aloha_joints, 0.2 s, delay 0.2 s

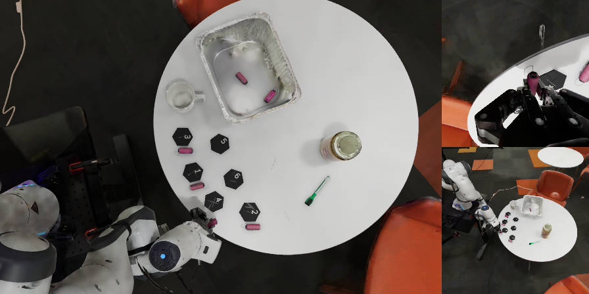R joints -42 37 9 -136 -37 187 -3, 487 -194 56, 28 1 -96, -8 100 -1, 19. Camera 564 -71 1207, 2 9 -100, 96 -28 0
[-0.726, 0.645, 0.164, -2.380, -0.639, 3.269, -0.047, 0.22]

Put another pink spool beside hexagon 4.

[-0.671, 0.750, 0.145, -2.286, -0.641, 3.303, -0.058, 0.00]
